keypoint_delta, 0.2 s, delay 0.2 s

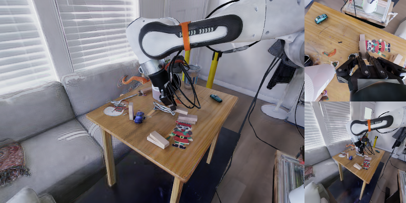R 92 367 552, 45 89 -11, -22 -1 -97, 24. Camera 433, 0 53 85, 100 -1 0

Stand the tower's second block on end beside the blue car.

R538448484409526497422527543
